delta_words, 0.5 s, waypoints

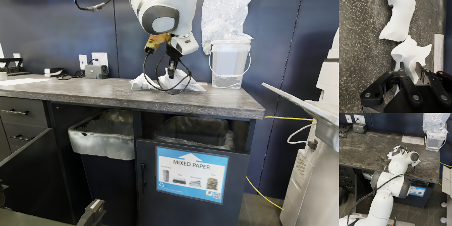R 15 62 770, -7 76 65, 21 -62 75, 31. Camera 151, 1 31 95, 100 -2 0

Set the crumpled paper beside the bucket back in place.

R right 44 up 4 near 16 tipaway 1 ccw 24 close 30
